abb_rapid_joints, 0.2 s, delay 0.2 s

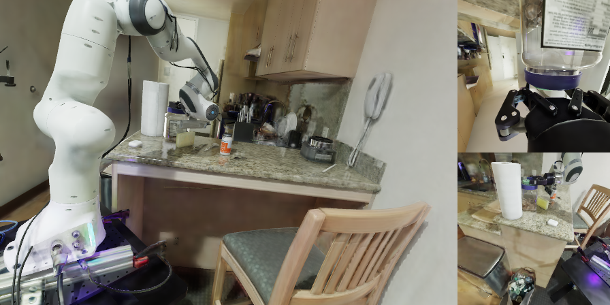R joints 6 12 8 -121 107 113 -138, 595 350 192, 26 97 -5, -97 26 0, 84. Camera -199 -658 336, 75 60 -28, 65 -75 15
MoveAbsJ [5.9,12.3,7.6,-121.4,106.9,112.9,-138.3], vmax, fine, tool0;
g_MoveTo 84.0;

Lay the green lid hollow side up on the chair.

MoveAbsJ [5.8,12.8,7.6,-121.1,107.0,112.7,-138.6], vmax, fine, tool0;
g_MoveTo 83.6;
